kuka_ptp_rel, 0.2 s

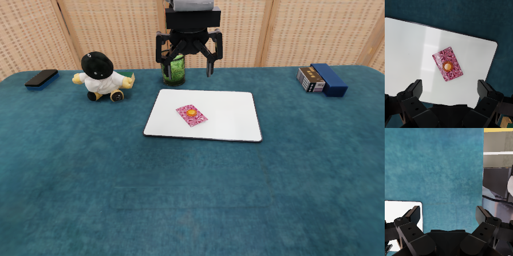R joints 1 -40 -1 -153 -1 113 45, 337 -255 310, 2 1 -100, -100 0 -2, 85. L joints -12 20 -11 -116 8 138 97, 561 23 134, 4 1 -100, -18 98 1, 85. Camera 107 -14 368, 75 5 -66, 6 -100 -1

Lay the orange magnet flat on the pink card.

L: PTP_REL {A1 -0.21, A2 -0.55, A3 0.19, A4 -0.24, A5 0.03, A6 -0.24, A7 -0.09}
L: GRIP(84.7)
